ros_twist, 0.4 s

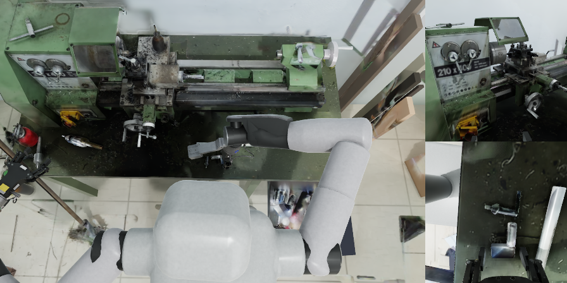R 325 -33 18, -1 10 -100, 99 12 0, 51. L 258 540 249, 85 -45 -25, -47 -88 0, 70. Camera 16 -3 1133, 32 1 -95, 2 -100 -1

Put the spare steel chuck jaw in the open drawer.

right_twist: {linear: {x: 0.000, y: 0.001, z: -0.008}, angular: {x: 0.02, y: 0.01, z: 0.01}}
right_gripper: {position: 0.009}
left_twist: {linear: {x: 0.000, y: 0.000, z: 0.000}, angular: {x: 0.00, y: 0.00, z: 0.00}}
left_gripper: {position: 0.070}
